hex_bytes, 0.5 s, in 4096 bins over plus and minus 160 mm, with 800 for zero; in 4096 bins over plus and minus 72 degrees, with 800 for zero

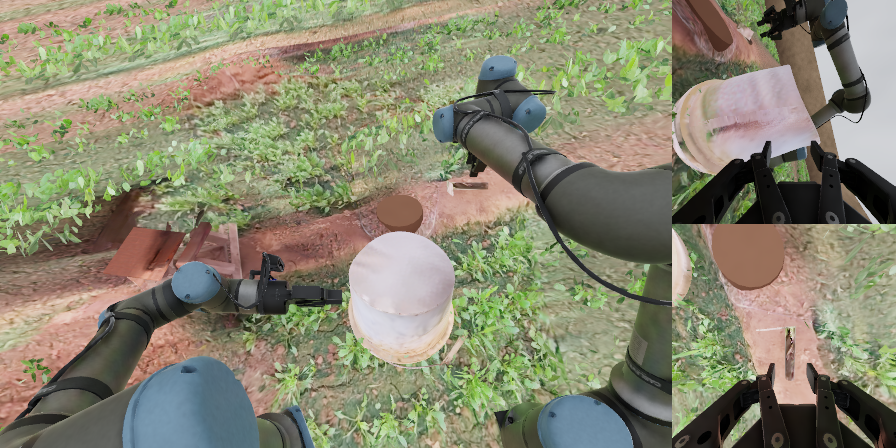R 323 745 726, 0 100 0, 6 0 100, 50. L -74 689 308, 100 10 -1, 9 -96 -26, 61. Camera 909, -9 80 59, 99 12 0

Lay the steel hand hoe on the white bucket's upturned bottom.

8798809F39257FC7FA8288008008008008008004B7
